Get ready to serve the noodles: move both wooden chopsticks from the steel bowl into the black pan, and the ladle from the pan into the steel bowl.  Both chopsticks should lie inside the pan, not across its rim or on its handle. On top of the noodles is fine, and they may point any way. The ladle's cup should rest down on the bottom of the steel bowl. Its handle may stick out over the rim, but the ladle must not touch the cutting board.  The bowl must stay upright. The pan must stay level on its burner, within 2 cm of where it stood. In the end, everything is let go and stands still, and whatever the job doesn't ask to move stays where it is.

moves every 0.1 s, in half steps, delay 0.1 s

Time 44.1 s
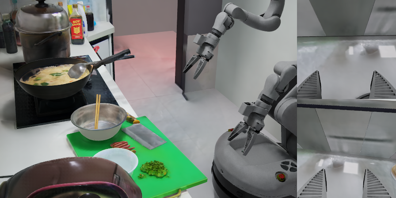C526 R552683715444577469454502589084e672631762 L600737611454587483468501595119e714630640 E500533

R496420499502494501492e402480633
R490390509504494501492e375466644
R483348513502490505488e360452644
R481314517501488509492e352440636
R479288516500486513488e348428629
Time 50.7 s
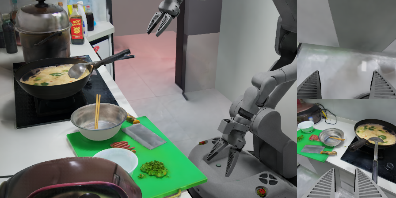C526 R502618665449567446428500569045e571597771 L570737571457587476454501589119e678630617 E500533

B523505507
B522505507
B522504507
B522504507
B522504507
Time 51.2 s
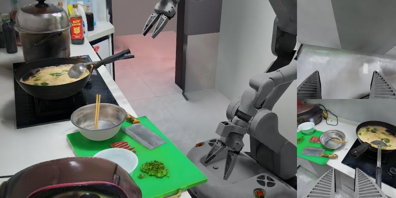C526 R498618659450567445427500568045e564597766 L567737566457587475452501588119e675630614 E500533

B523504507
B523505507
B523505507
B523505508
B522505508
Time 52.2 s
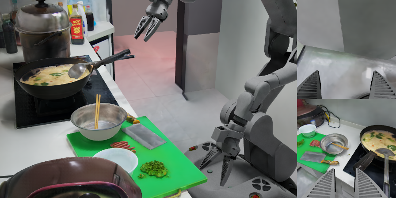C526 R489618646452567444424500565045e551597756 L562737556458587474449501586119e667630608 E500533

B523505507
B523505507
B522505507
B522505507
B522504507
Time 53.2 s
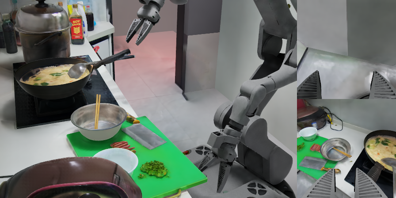C526 R480618633454567442422500562045e539597745 L556737546459587472446501584119e660630601 E500533

B522505507
B522504507
B518503505
B513503503
B508502502
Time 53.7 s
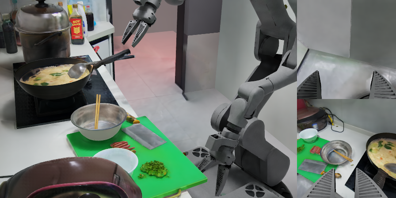C526 R476618628454567441421500561045e534597741 L554737542459587472445501583119e657630599 E500533

B505502501
hold
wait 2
R489506488500494500500
R480514476503488499500
R468518466504482498500e466466493
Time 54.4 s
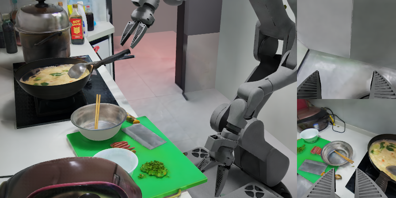C526 R475620624458568440418500558045e531596738 L553737541460587472445501583119e656630598 E500533

R459516460504480501500e459450496
R452520460504480501500
R450518456504478501500
R447516454504478501500e449464468
R446514451504478501500e451468462
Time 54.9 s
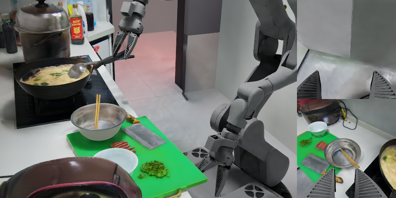C526 R467630613473572436408500539045e522590733 L554737541460587472445501583119e656630598 E500533

R438512453502478504500
R443514449501478503500
R451524447500478500500
R452528446500476500500
R451538444502474501500
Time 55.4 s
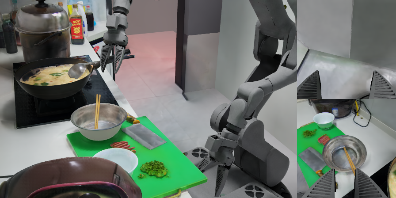C526 R456642603488575435402500518045e513588720 L554737541460587472445501583119e656630598 E500533

R452544443503474499500
R456546441503474499500
R460546441503474499500
R472544445500484500500
R481540446497496501500
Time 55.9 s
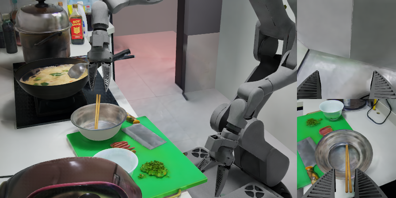C526 R447657591502578437400500497045e507590702 L554737541460587472445501583119e656630598 E500533

R496536463
R500528476
R499516487
R499508494
R498504499
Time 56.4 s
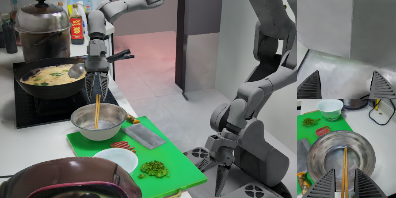C526 R447663586503577437400501497045e508592694 L554737541460587472445501583119e656630598 E500533

R497504501
R497504501
hold
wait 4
R500512493502500501500
R502526487504500501500
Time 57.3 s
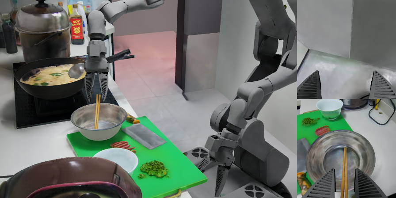C526 R446664585502578437400500497045e508592692 L554737541460587472445501583119e656630598 E500533

R505536479507502500491
R504540473507502500491
R505540472
R503536471
R503528475
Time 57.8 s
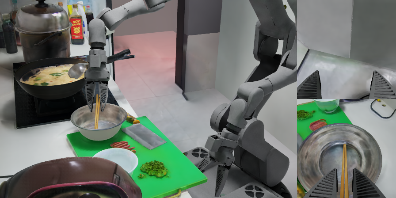C526 R446674580501581441400500498036e509594684 L554737541460587472445501583119e656630598 E500533

R504520481
R502510489
R501502496
hold
hold
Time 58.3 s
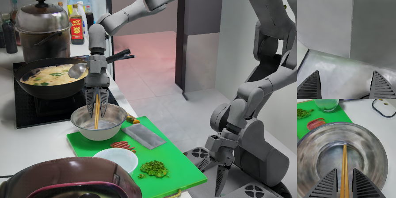C526 R447677578501581441400500498036e510594680 L554737541460587472445501583119e656630598 E500533

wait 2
R503500499500500500495
R503500499500500500495
R502502501500500500490
R501502503501502498490
R501502503501502498490
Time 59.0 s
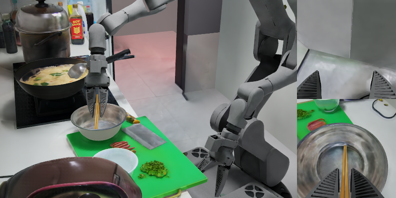C526 R447676577501581441400500498022e510594680 L554737541460587472445501583119e656630598 E500533

R500502500500500500490
R501500498500500500491
R500500500500500500493
R500500500500500500493
R501500498500500500495
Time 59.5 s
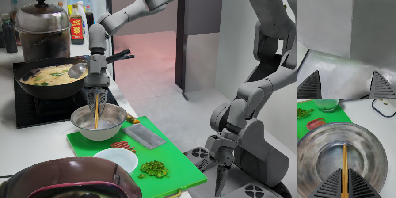C526 R447677578501581441400500498013e510594681 L554737541460587472445501583119e656630598 E500533

R501500498500500500505
R500482500
R500464500
R494434501
R491412503
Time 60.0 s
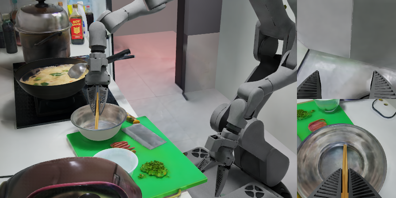C526 R447671578501581442400500498013e509593684 L554737541460587472445501583119e656630598 E500533

R478402514487506501500
R469400525477512501500
R461418546474516502500
R459426552472516502500
R464442548474512502500
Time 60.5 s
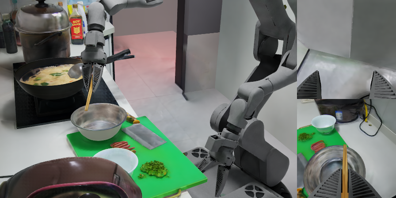C526 R440646583494568427400499508013e507591697 L554737541460587472445501583119e656630598 E500533

R472454541480510501500
R478466529486508500500e514514532
R484474520490506500500e512512521
R500496510
R501496503
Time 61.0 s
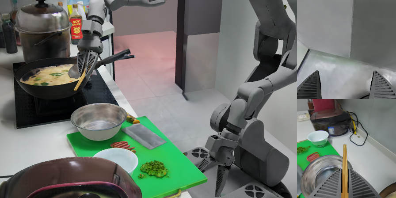C526 R435638589489559420401501514013e510593708 L554737541460587472445501583119e656630598 E500533

R498494499
R498494499
R498494499
R498494499
R498494499
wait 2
